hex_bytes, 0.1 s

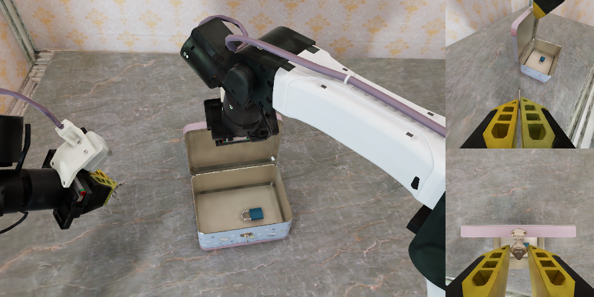R 14 504 430, -6 90 43, 99 0 16, 23. L -189 528 345, 63 62 46, 59 0 -81, 0. Camera 697, -1 78 62, 100 2 0

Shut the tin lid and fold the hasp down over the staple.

79F7FF7FF7FA84E80CD02800800800800800800FFF
